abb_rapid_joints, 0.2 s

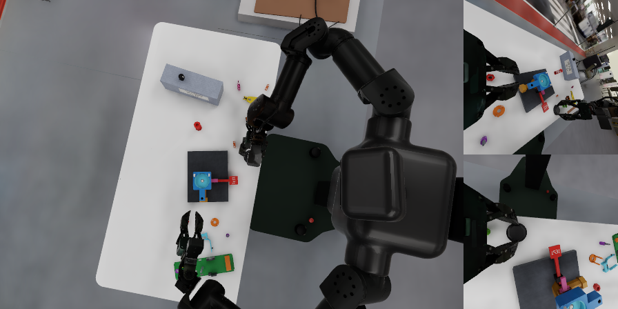R joints -66 -51 95 -126 -34 57 25, 304 -80 13, -1 34 -94, 100 6 1, 47. L joints -40 61 -52 -86 21 -7 -56, 483 202 113, 17 -74 -65, -97 0 -25, 21. Camera 368 57 1193, 2 -11 -99, -98 -22 1
T_ROB_R: MoveAbsJ [-66.1,-50.7,95.3,-126.0,-33.9,56.5,24.9], vmax, fine, tool0;
T_ROB_R: g_MoveTo 46.7;
T_ROB_L: MoveAbsJ [-40.3,60.5,-52.1,-85.9,21.2,-7.0,-55.8], vmax, fine, tool0;
T_ROB_L: g_MoveTo 20.9;

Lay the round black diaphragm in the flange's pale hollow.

T_ROB_R: MoveAbsJ [-66.4,-51.8,93.8,-127.3,-36.0,56.6,24.7], vmax, fine, tool0;
T_ROB_R: g_MoveTo 0.8;
T_ROB_L: MoveAbsJ [-37.9,62.9,-51.4,-88.4,24.9,-5.8,-53.4], vmax, fine, tool0;
T_ROB_L: g_MoveTo 61.1;
